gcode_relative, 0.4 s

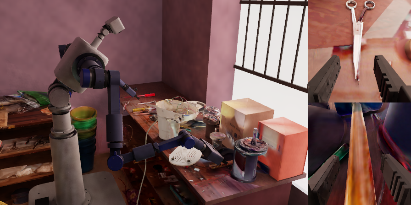R 595 -565 43, 79 -12 -60, -15 -99 0, 39. L 488 499 66, 71 -1 -71, -1 -100 0, 32. Camera -243 -1652 849, 36 87 -34, 93 -38 0

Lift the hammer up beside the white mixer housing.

T1 G91 G1 X4.5 Y-2.7 Z-16.0 A0.0 B0.0 C0.0 S30.9
T2 G91 G1 X-16.2 Y0.2 Z45.5 A0.0 B0.0 C0.0 S32.2
